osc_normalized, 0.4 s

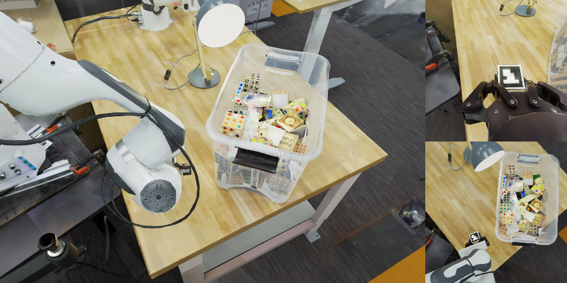R 324 -365 90, 38 57 -72, 82 -57 -2, 56. Camera 93 -826 831, 42 46 -78, 74 -68 0

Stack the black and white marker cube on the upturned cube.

[0.001, -0.001, -0.001, 0.000, 0.000, 0.000, 0.61]
